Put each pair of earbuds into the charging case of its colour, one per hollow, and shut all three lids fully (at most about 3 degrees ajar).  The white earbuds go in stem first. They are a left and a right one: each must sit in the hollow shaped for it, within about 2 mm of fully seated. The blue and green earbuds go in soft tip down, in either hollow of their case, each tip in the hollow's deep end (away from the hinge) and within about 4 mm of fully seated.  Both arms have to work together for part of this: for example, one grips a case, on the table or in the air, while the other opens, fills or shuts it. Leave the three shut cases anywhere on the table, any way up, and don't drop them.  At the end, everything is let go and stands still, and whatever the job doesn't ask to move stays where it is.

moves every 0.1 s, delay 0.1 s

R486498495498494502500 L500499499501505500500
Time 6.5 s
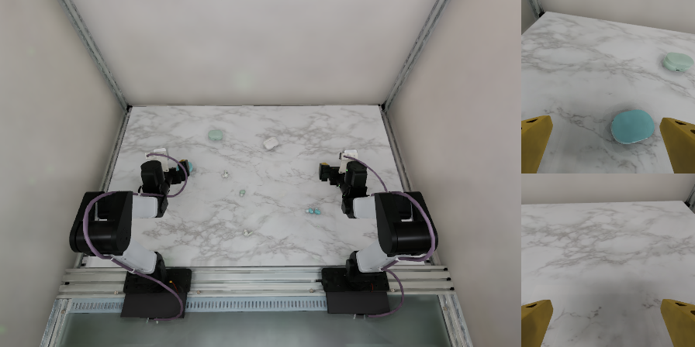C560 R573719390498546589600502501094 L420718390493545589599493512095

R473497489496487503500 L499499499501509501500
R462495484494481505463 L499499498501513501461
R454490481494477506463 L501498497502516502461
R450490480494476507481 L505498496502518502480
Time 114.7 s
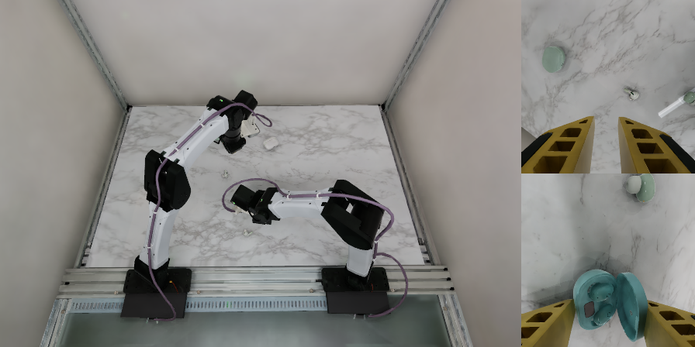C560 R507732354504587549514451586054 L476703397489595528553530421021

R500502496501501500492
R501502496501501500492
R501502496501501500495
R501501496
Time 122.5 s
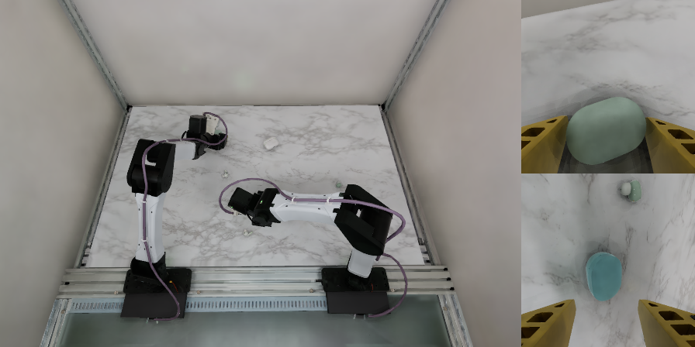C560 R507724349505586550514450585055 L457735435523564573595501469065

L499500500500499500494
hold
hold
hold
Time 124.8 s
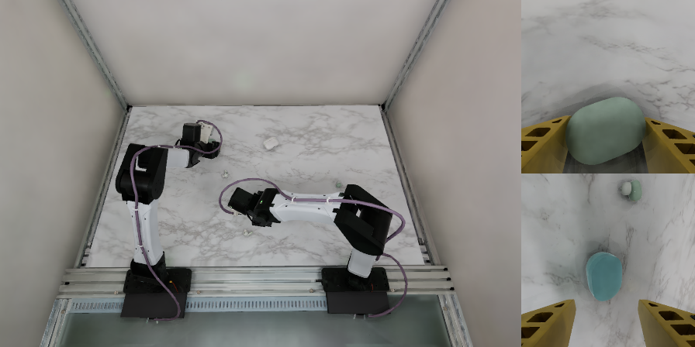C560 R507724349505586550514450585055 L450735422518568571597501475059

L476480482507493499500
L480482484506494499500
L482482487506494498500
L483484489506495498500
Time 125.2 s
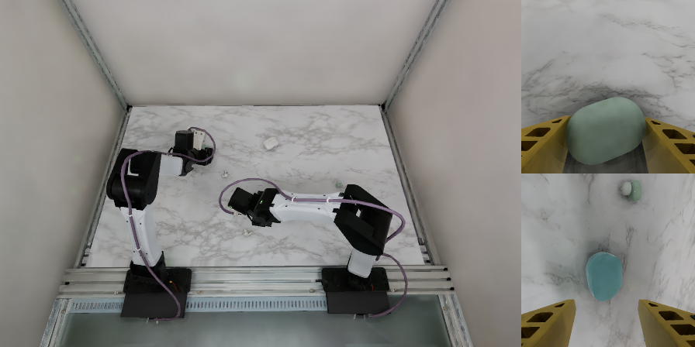C560 R507724349505586550514450585055 L444735416515568572598501479059

L483486487505495499500
L485487488504496499500
L488487491504497499500
L490490494503497499500
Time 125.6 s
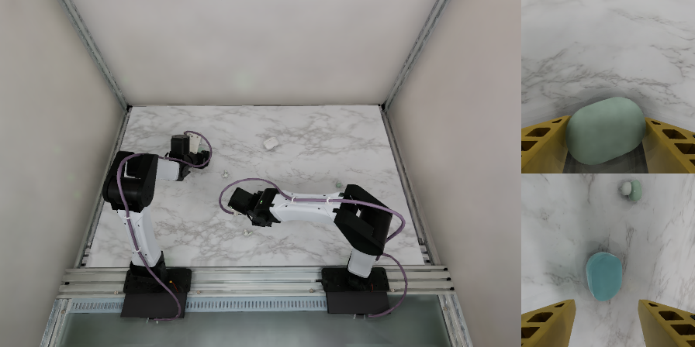C560 R507724349505586550514450585055 L441735413513566574598501481059

L492492496503497499500
L493494496502498499500
L493496496502498499500
L493497496502498499500
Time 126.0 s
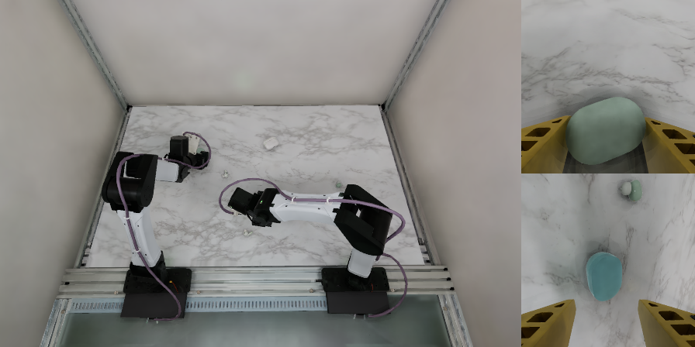C560 R507724349505586550514450585055 L440735412513565574598501482059

L494498496502498499500
L494499497
L494500497
L495500497
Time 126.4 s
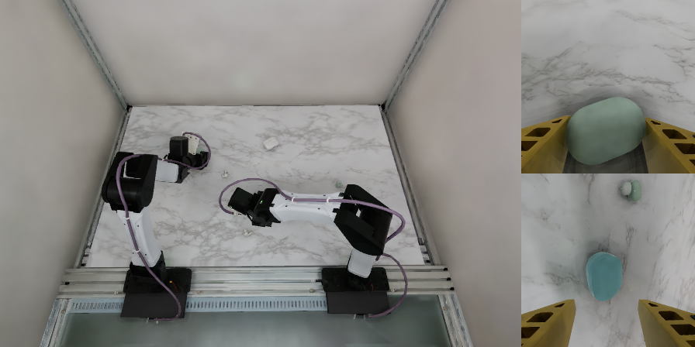C560 R507724349505586550514450585055 L440735412513565575598501482059

L495501496
L494502495
L494502495
L494502495
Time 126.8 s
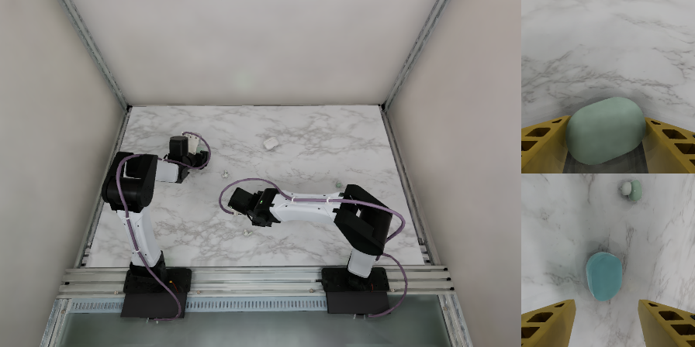C560 R507724349505586550514450585055 L440735412513564576598501482059

L495501496
L497500497
L499500497
L499500498
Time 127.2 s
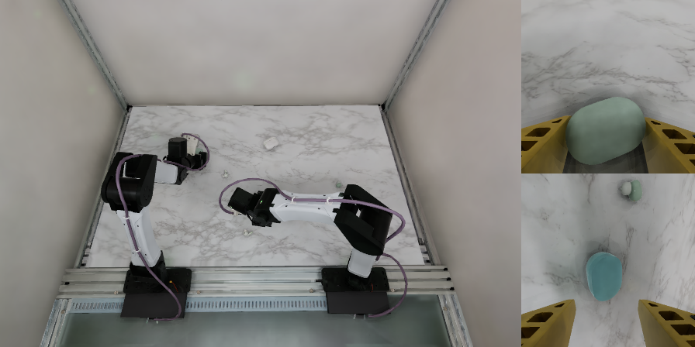C560 R507724349505586550514450585055 L439735412512563576599501483059

L499500498
L500500498
L500500498
L499500498
L500500498
L500500498
L500500498
L500500498
L500500498499500500514
L500500498499500500513
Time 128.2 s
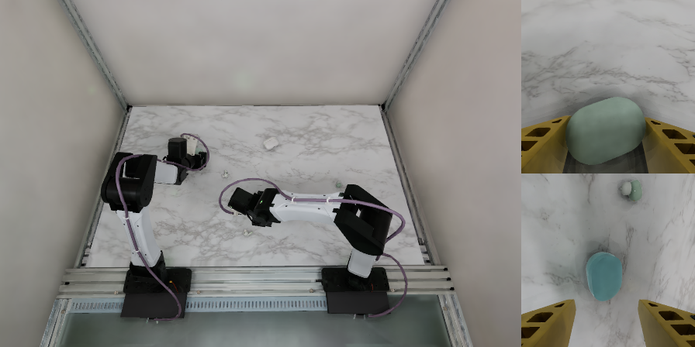C560 R507724349505586550514450585055 L439736412512564576599501484061

L500499500500500500508
L501496502
L501496503
L501496503
L501496503
L501496503
L500491499
L500486496
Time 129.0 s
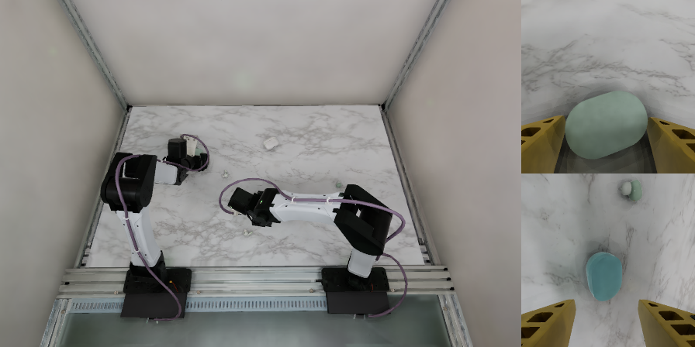C560 R507724349505586550514450585055 L439736411512565575599500484071

L499475489
L499469484
L498479486500508500500
L498492492500516499500
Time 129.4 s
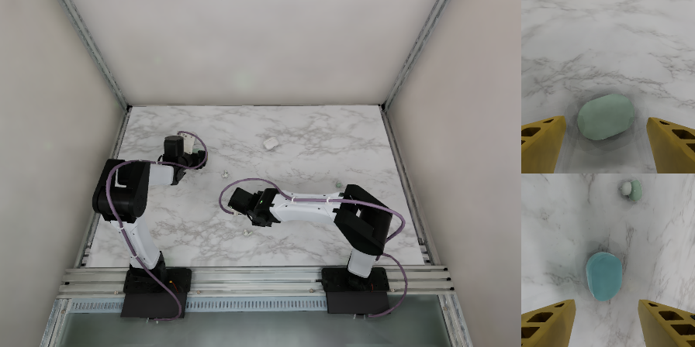C560 R507724349505586550514450585055 L438726409513562578599501484071

L497505494499523499495
L501509493499528499495
L506505495500532498492
L508501498502534498492
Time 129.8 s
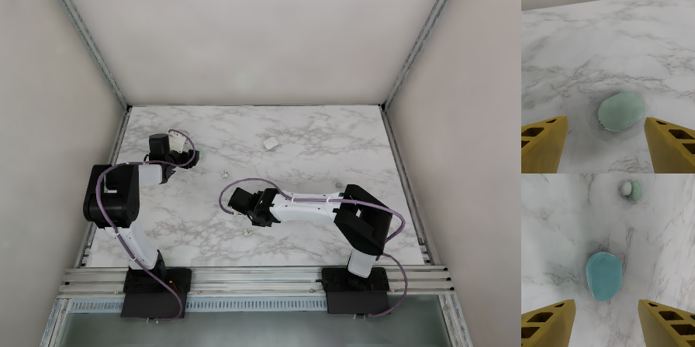C560 R507724349505586550514450585055 L433724407523561576596500471066

L507498501503535497492
L507500500503535497500
L508505497501536496500
L508507494500536496500
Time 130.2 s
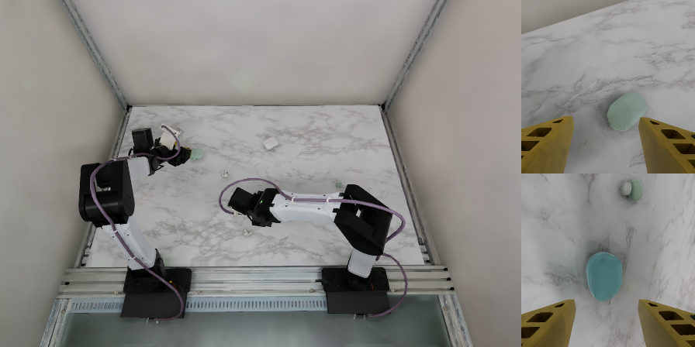C560 R507724349505586550514450585055 L430719409542557570585501447057

L509509492500536494500
L510511488499535493500
L512513487499535492500
L513514486498535492500
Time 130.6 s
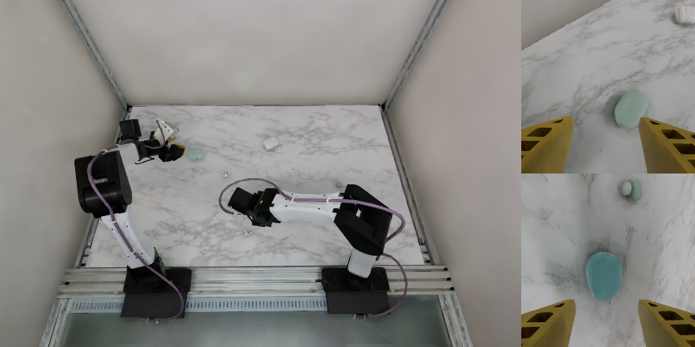C560 R507724349505586550514450585055 L427717411560555557567504426057

L515516485498534491500
L517517483498533490500
L520519480497528489500
L521519479495524489500
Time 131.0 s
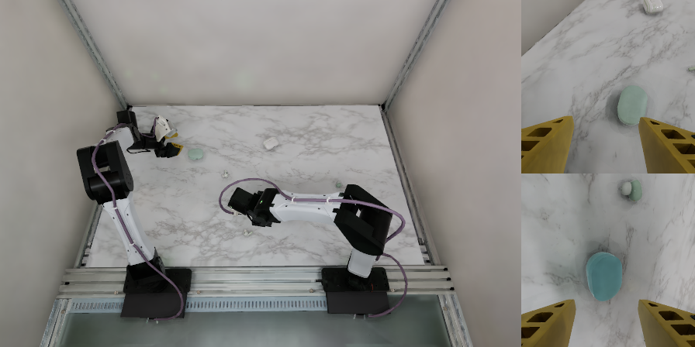C560 R507724349505586550514450585055 L428718413574555539542507410057

L521517479495520489500
L520515484495518489500
L520513485495514489500
L518512486494510489500
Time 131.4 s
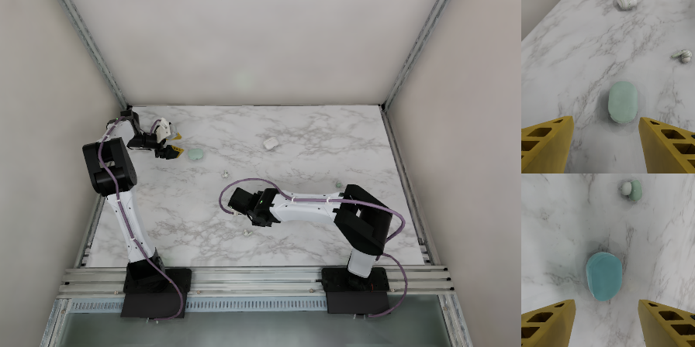C560 R507724349505586550514450585055 L429721412580554527527508404057

L517510485493507489500
L515509488493505490500
L515509491494504490500
L514510492494503490500
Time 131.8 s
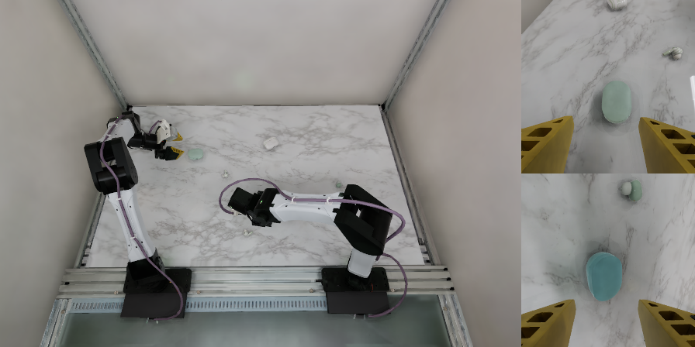C560 R507724349505586550514450585055 L430721410582553522521507403057

L513509493494502491500
L510504494495501494500
L506499497498500496500
L502497499
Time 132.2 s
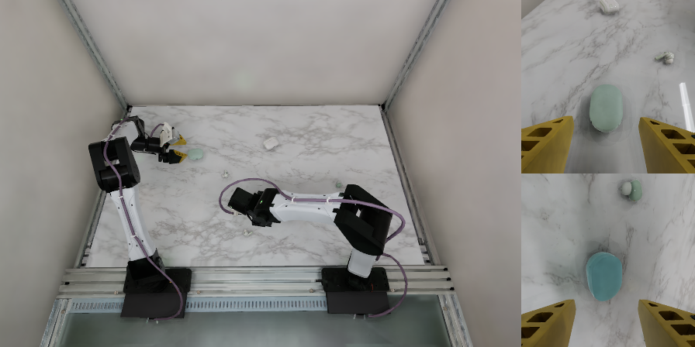C560 R507724349505586550514450585055 L433724408586548517519501402057

hold
hold
hold
hold
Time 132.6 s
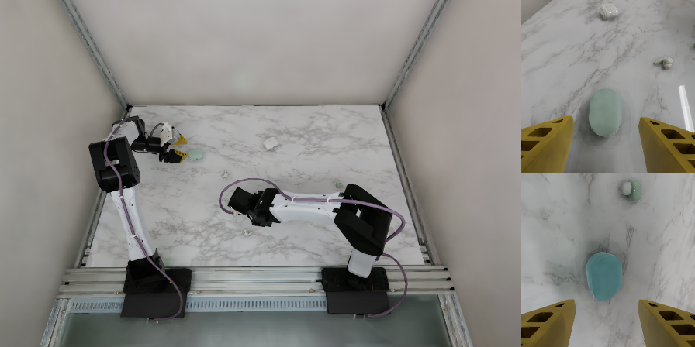C560 R507724349505586550514450585055 L434724408587547517519501402057

L500502501
L501503502500500501500
L506508504
L509513505501501500500
L510514505
L510517505
L508518505
L506517506
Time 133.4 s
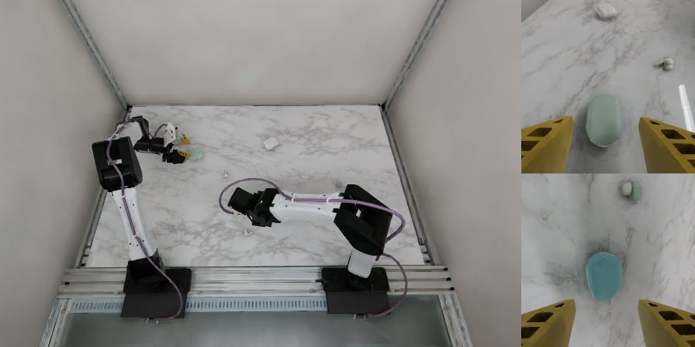C560 R507724349505586550514450585055 L437725408587547516517501402057

L506516506
L506515506
L504513505
L503512505
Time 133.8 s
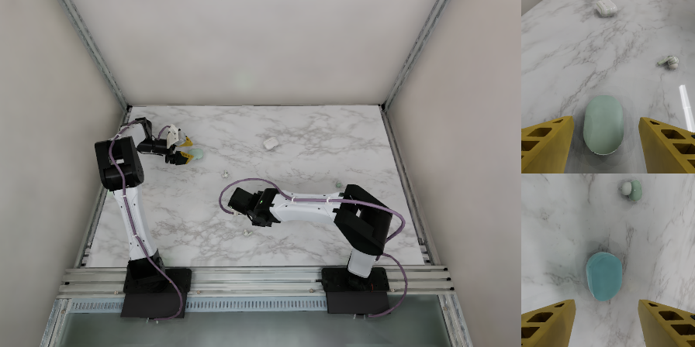C560 R507724349505586550514450585055 L438728409587547516518501402057

L503512505
L503512504
L504512503
L503511503500499500495
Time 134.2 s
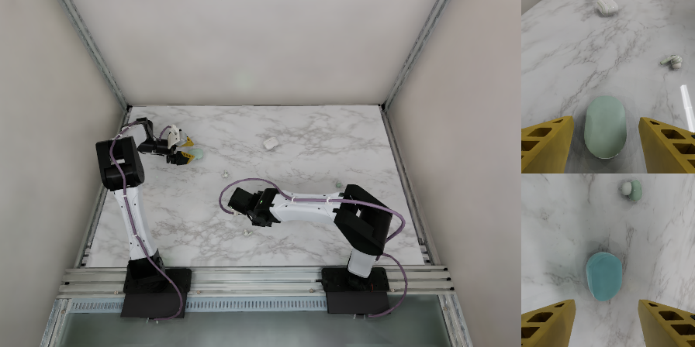C560 R507724349505586550514450585055 L439729409587547516518502402057

L502510503500499500495
L501509503501499500494
L501508504
L501507503
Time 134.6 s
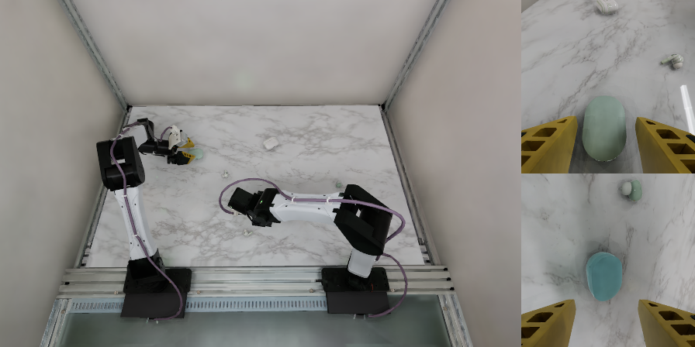C560 R507724349505586550514450585055 L439730409587547517518502402050

L501506503
L501505502
L501503501
L500501500499500500495
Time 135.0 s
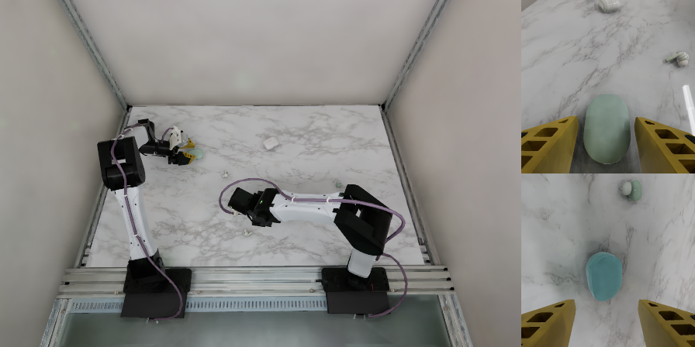C560 R507724349505586550514450585055 L439731410587547518519502402050

L500500500500500500495
L500499500500500500492
L500499500500500500493
hold
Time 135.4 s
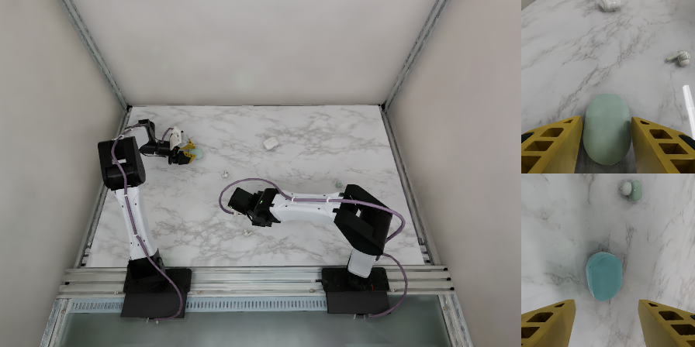C560 R507724349505586550514450585055 L440731410587547518519502402043

hold
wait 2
L500499500500500500495
L500499500500500500495
L500499500500500500495
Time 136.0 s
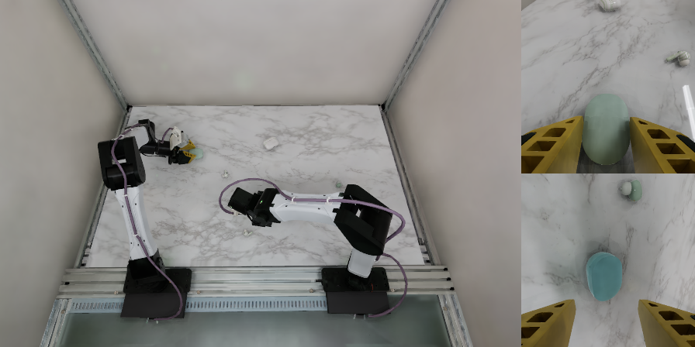C560 R507724349505586550514450585055 L440731410587547518519502402040

L500499500500500500506
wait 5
R502499501500496507500 L500493499
R504497503500493514500 L500488498499500500500
R507492504500490518500 L512482492500501500500
R503480509502490522500 L524476485500502500500
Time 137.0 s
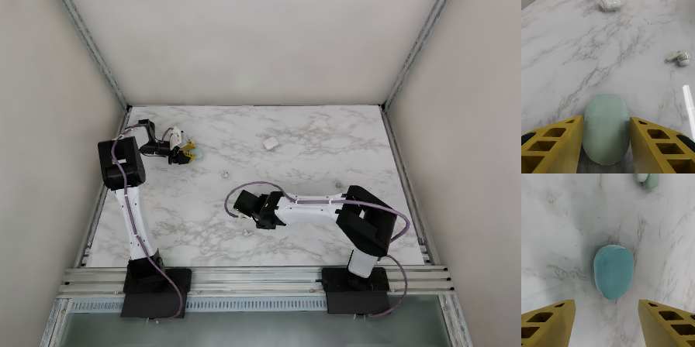C560 R510727348503587548512451587055 L440731410587547518519502402040

R495475510504490523500 L532472481502503500500
R498476509505488522500 L536470483508508501500
R504478508504488521500 L534469487513511501500
R505479508504488520500 L527472490515512501500
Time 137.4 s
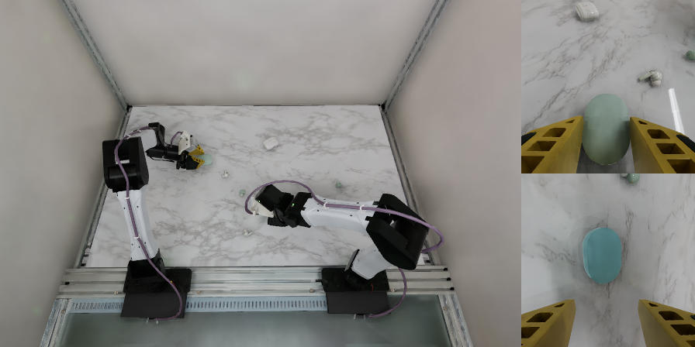C560 R517725349485586548515454587055 L451729401588546510513496401040

R504476509505488520500 L529474486516513500500
R503476508505487520500 L532475482517515499500
R505476508505487520500 L536474479518516499500
R505475507505486520500 L538472480518516498500
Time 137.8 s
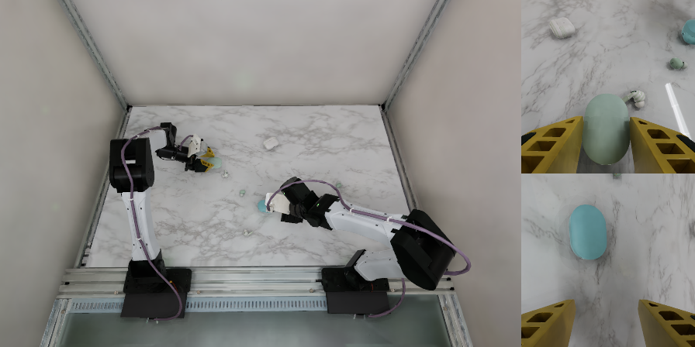C560 R525722351471583548517455588055 L461727396589545501499504400040

R504475506506485519500 L537472479518515498500
R503475504506484519500 L536473481518514498500
R497478502506486516500 L524476488516510498500
R495479501506486516500 L525476490516510497500
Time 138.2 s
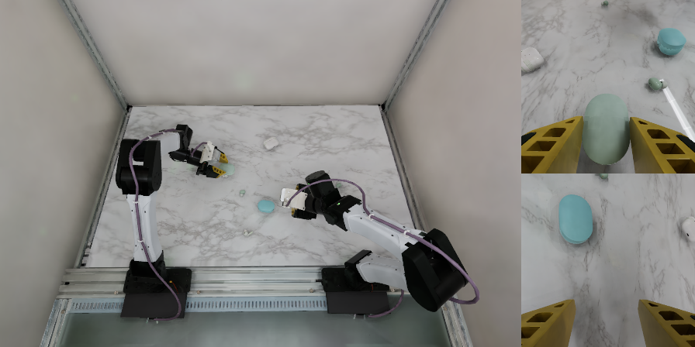C560 R532720354457577547518457588055 L474725387589544490483512402040

R495479501507485517500 L528477489516510497500
R499478502507485518500 L534477485517512497500
R497478502508488515500 L528477489516510497500
R492478500508486516500 L528476489517510496500
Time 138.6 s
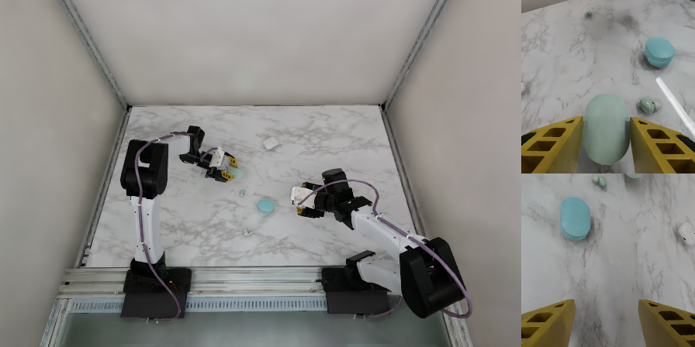C560 R536719355446572544518459589055 L483724381588543483473518405040

R490479499508486517500 L528477489517510496500
R493480499508486518500 L533476485517512496500
R492482500507488515500 L527477490516510496500
R490484498506489511500 L528477489516511496500
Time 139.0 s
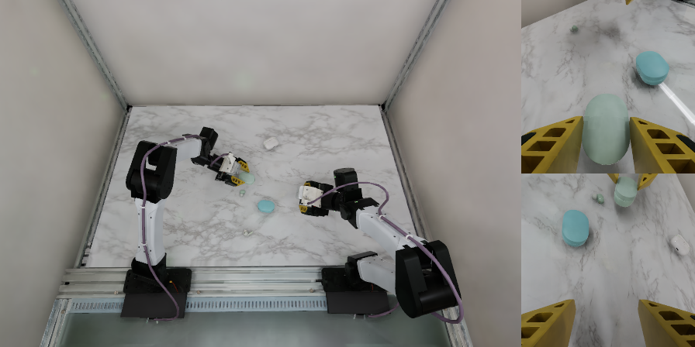C560 R537717355435564542517459589055 L493722375587543476463525411040

R489486498506491508500 L529478489517511496500
R491487499506493507500 L534477487518513495500
R492488500505495506500 L527477492517510495500
R494489500504496505500 L528476492517511495500
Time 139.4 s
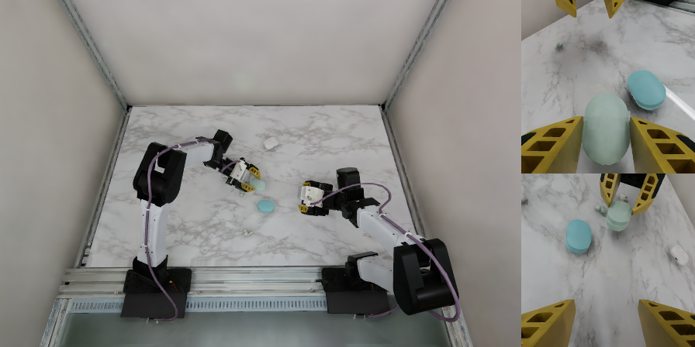C560 R536715354431560539514458590055 L501722369585543469454530416040

R495491500504497504500 L529475494519512495500
R497494500503498502500 L530475495519513495500
R498496500 L530478493516510496500
R500497500 L524484493512506498500
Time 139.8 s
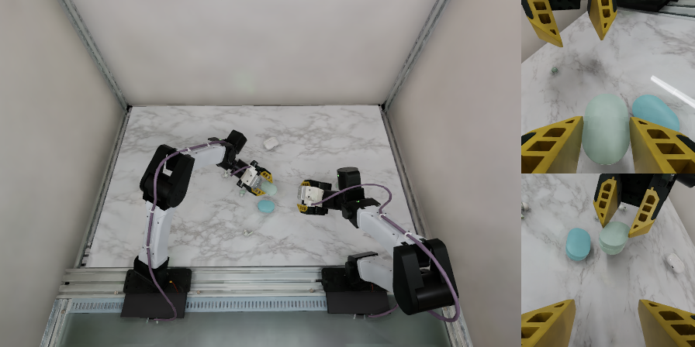C560 R534714354427556539513456589055 L510719363582543462445539426040

R500498500 L518489495509502499500
L515489500509500499500
L512489502508499500500
L510488504508499500500
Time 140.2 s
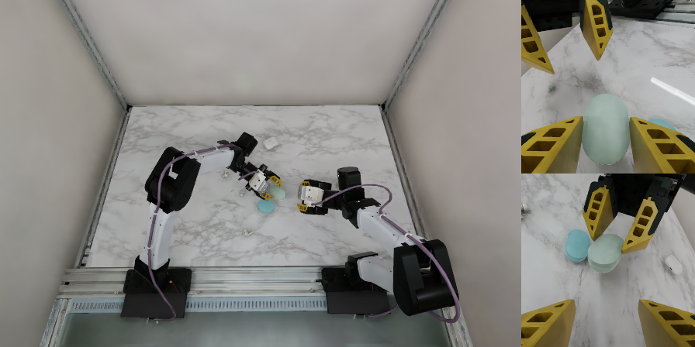C560 R534713355427556539513455588055 L518718358580542458441543432040

L509488505509498500500
L509488505509498500500
L509487505509498499500
L509486504509498499500
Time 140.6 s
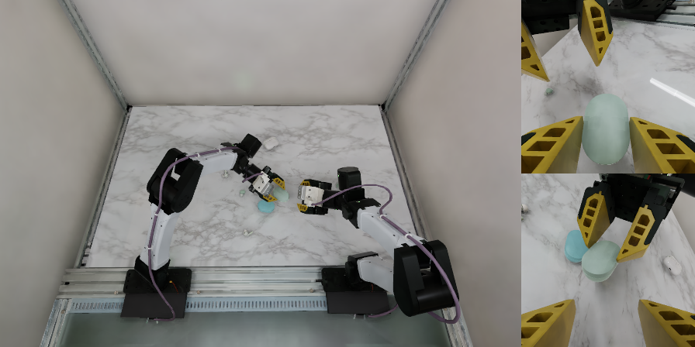C560 R534713355427555539513454588055 L521718356579543457440543432040

L506486505509498499500
L504485507509498499500
L502484509509498499500
L501484509509498499500
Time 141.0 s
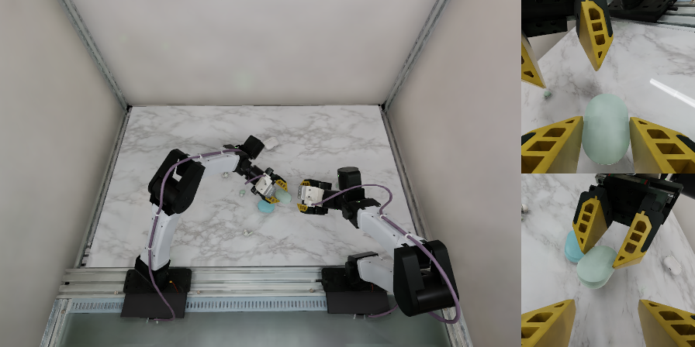C560 R534713355427555539513454588055 L522719355579543457440543432040

L501484509509498499500
L501484509509498499500
L501485508508498499500
L501490506505499499500
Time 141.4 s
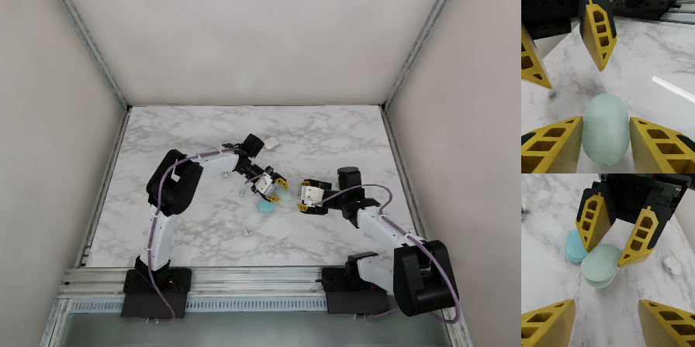C560 R534713355427555539513454588055 L523716356580544459441546434040

L500497503
L500502502
L500503501
L500502501
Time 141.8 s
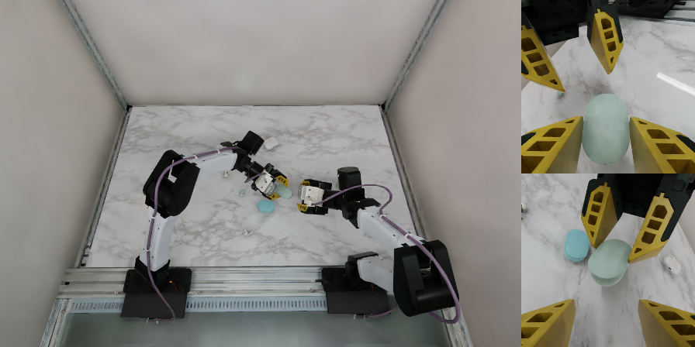C560 R534713355427556540513454588055 L523714357580545461442548435040

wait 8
R493503501499499502500
R488506503499498503500
R486507505500498504500
R486507507500498504500 L500502500
R487503508502498504500 L500502499
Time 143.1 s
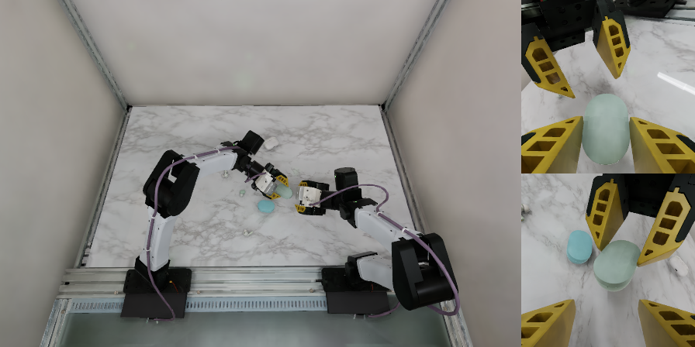C560 R532715355426556537513457589056 L523714357580545462442549435040

R488501509503498504500 L500503499
R488501508503499504500 L500503499
R488501507502499503500 L500503499
R490500506502499503500 L500502499
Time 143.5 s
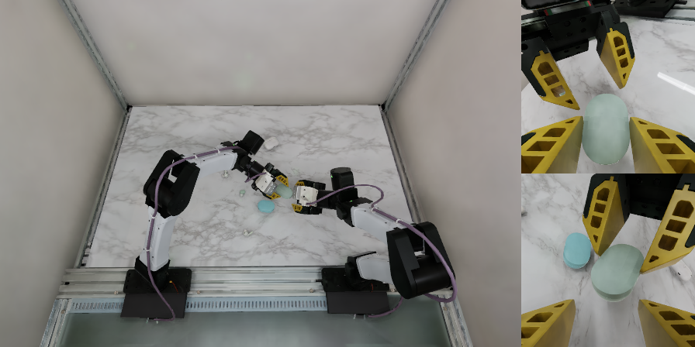C560 R530717356425554537512456589056 L523714357580545462442549435040

R493500506
R494500507
R494500505
R494501504
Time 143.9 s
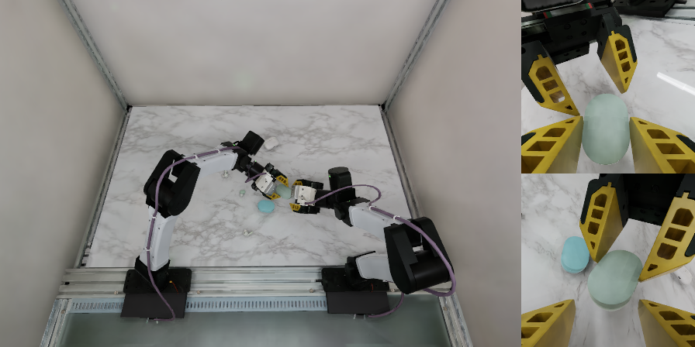C560 R528717357424553537512456589056 L523714357580545461441548435040

R495501504
R496501504
R497501504501500500495
R497501503501500500495
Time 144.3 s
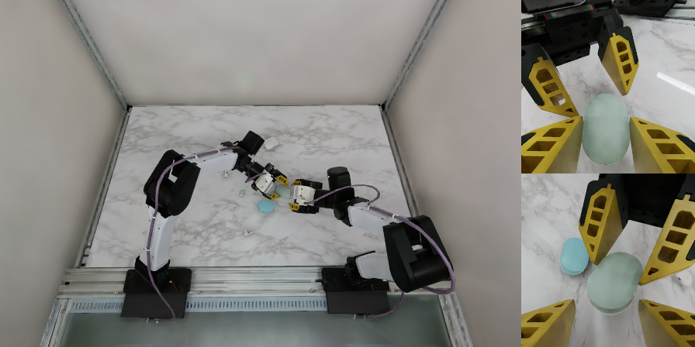C560 R527717357423553537513456589055 L523714357580545461441548435040

R497501503501500501492
R497500503501500501492
R499500503501500501492
R499499501500500500492
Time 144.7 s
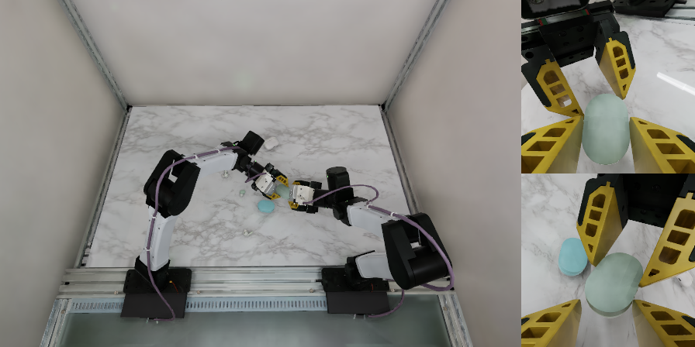C560 R527717358423552537513455589044 L523714357580545461441548435040

R499500500500500500492
R499500499499500500492
R500500499499500500495
R500500499499500500495
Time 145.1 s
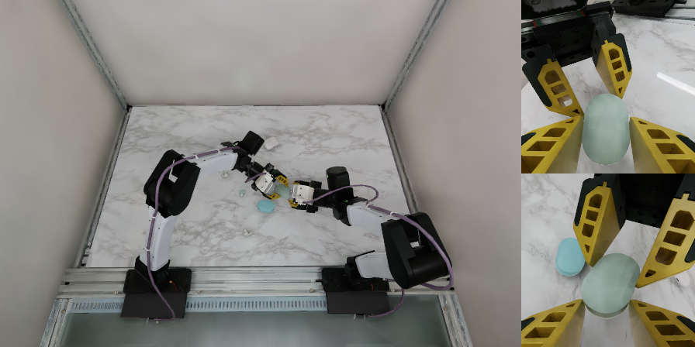C560 R527717358424552538513455588039 L523715357580545461441548435040

R500500499499500500506
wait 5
R500501500497499502500 L499499500504500497500
R501502501494499505500 L498499500507500495500
R501503501489499508500 L498499499511500491500
